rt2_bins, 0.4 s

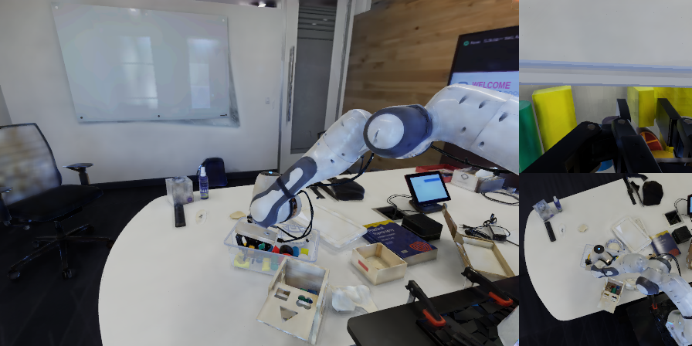R 602 412 34, 1 20 -98, 48 86 18, 28. Camera -152 611 664, 90 -28 -35, -29 -96 2

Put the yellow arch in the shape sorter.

0 128 128 128 128 128 128 174
